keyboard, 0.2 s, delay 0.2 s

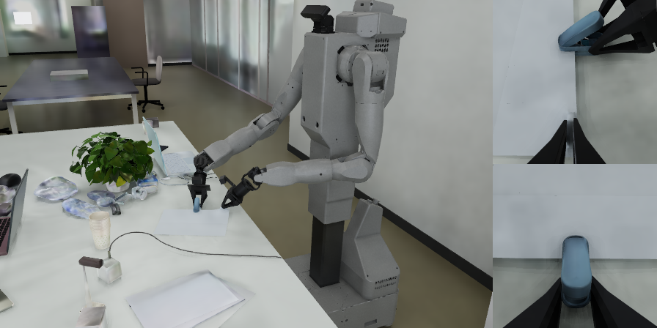R -223 863 1811, -3 71 -70, -100 -1 4, 28. L -100 842 1765, -70 71 7, 10 0 100, 7. Base. Camera 884, 0 34 94, 100 0 0

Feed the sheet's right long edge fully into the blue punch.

R> f1 x28 L> x7
